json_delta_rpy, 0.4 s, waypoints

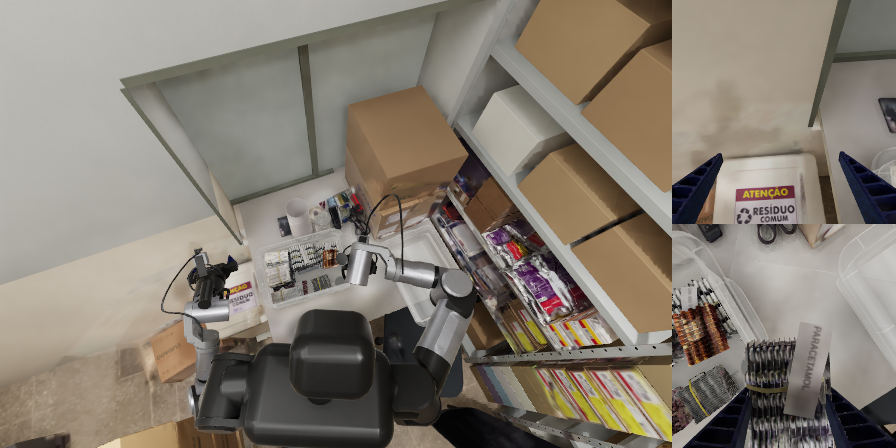R 397 -108 179, 34 -6 -94, -17 -99 0, 59. L 389 431 212, 78 30 -55, 35 -94 -1, 103. Camera 45 -31 1277, 43 1 -90, 4 -100 0

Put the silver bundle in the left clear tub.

{"right": {"position": {"x": -24.8, "y": 144.2, "z": -22.7}, "rotation": {"roll": 0.2, "pitch": -0.1, "yaw": 25.9}, "grip": 0.40}, "left": {"position": {"x": 0.1, "y": -0.2, "z": 0.1}}}
